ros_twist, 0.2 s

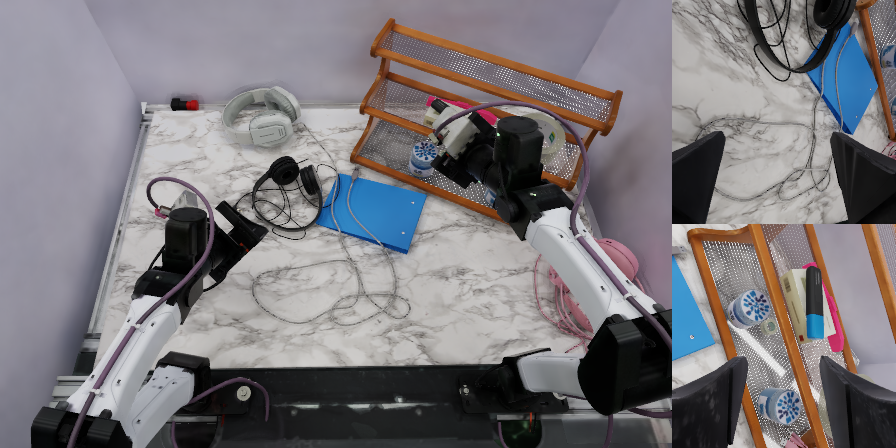R 409 -205 264, 85 36 -39, 53 -59 61, 59. L 269 214 139, 77 -23 -60, 31 -69 66, 89. Camera -160 37 961, 50 0 -87, 0 -100 0

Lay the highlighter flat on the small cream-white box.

right_twist: {linear: {x: 0.002, y: 0.000, z: 0.001}, angular: {x: 0.00, y: -0.02, z: 0.02}}
right_gripper: {position: 0.060}
left_twist: {linear: {x: 0.000, y: 0.000, z: 0.000}, angular: {x: 0.00, y: 0.00, z: 0.00}}
left_gripper: {position: 0.089}
